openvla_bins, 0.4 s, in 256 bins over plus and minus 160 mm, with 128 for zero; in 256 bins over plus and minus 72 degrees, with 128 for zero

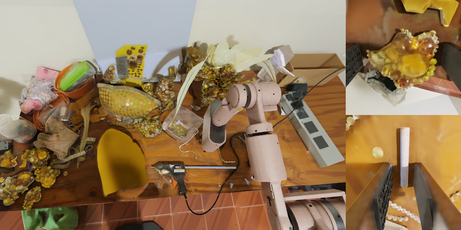R 121 97 712, -10 44 89, -15 88 -45, 20. L -569 149 615, -8 43 90, 40 84 -37, 81. Camera 683, 9 -44 -90

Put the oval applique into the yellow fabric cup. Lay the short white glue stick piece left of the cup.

128 129 129 128 128 128 60 128 129 129 128 128 128 255
